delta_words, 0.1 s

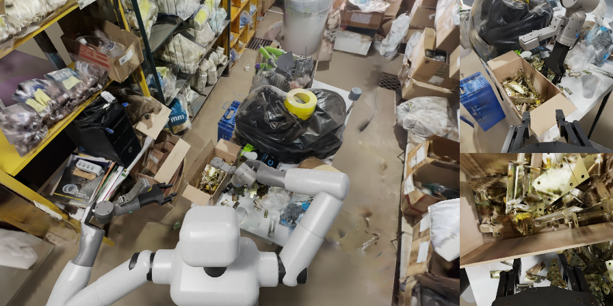R 7 1112 543, -29 92 25, 55 -6 83, 51. L -220 955 444, 81 31 49, 51 4 -86, 36. Camera 1199, 1 84 55, 100 -2 0

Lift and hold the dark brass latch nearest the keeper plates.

R right 4 up 1 near 3 tipaway 1 cw 1 tipright 1 open 1 L right 5 down 1 cw 1 close 1
